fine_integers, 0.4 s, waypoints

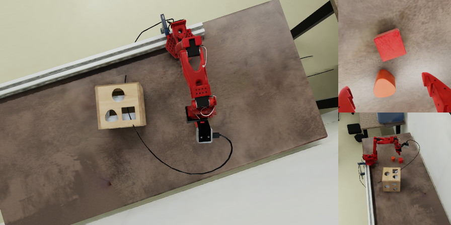R 244 -11 123, 21 -3 -98, -13 -99 0, 57. Camera 244 -123 989, -4 2 -100, 25 97 1
24391,-1147,12320,31027,-1962,3312,5724

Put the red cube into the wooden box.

26765,-1324,8338,31207,1287,368,5604
